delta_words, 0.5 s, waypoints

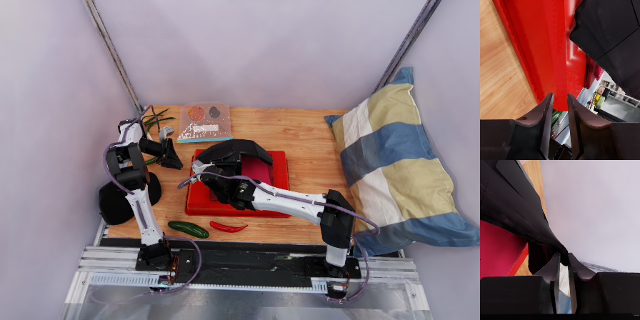R -8 740 480, -6 31 95, 3 -95 31, 9. L -240 888 530, 84 55 0, 55 -84 -7, 19. Camera 995, 1 85 53, 100 -1 0

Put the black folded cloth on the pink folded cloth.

R right 31 down 62 near 56 tipnear 20 cw 4 tipright 3 close 9 L close 1
